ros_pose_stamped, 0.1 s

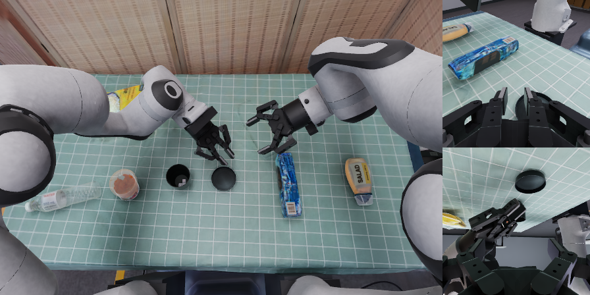R 437 -104 183, -25 83 -50, -96 -29 0, 85. L 415 -21 95, -59 -61 -53, -72 69 0, 24. Camera 130 -15 850, 39 1 -92, -3 -100 -2
right_pose: {position: {x: 0.4374, y: -0.1039, z: 0.1831}, orientation: {x: -0.694, y: 0.516, z: 0.404, w: 0.298}}
right_gripper: {position: 0.0850}
left_pose: {position: {x: 0.4147, y: -0.0210, z: 0.0947}, orientation: {x: 0.342, y: -0.804, z: 0.189, w: 0.447}}
left_gripper: {position: 0.0239}

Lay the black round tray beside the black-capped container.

right_pose: {position: {x: 0.4374, y: -0.1039, z: 0.1830}, orientation: {x: -0.694, y: 0.516, z: 0.404, w: 0.298}}
left_pose: {position: {x: 0.4137, y: -0.0208, z: 0.0975}, orientation: {x: 0.347, y: -0.800, z: 0.191, w: 0.450}}
left_gripper: {position: 0.0244}
